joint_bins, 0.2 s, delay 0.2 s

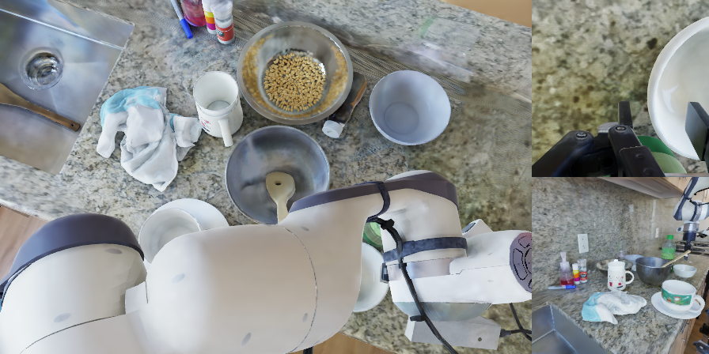R joints -24 30 -29 -105 22 121 -79, 404 -445 272, -4 17 -98, -26 95 17, 40. Camera 256 -247 1145, 26 10 -96, 36 -93 0

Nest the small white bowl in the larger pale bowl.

126 134 132 124 133 138 125 114
